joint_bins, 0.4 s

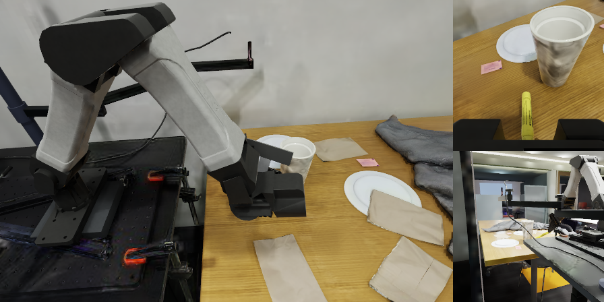R joints -13 128 67 -18 -54 -67, 393 24 83, 29 76 -59, 89 -44 -13, 15. Camera 328 -360 554, 0 78 -63, 100 -5 -6

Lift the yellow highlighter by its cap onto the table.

123 151 123 160 114 124 31
